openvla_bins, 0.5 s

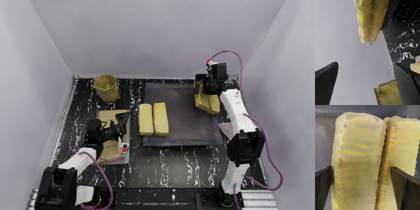R 248 -78 974, -12 -16 98, 99 0 12, 88. L -156 74 926, 81 -30 50, -29 54 79, 87. Camera 985, 3 -53 -85

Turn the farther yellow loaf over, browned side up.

158 127 121 134 72 170 255 128 128 128 128 128 128 253
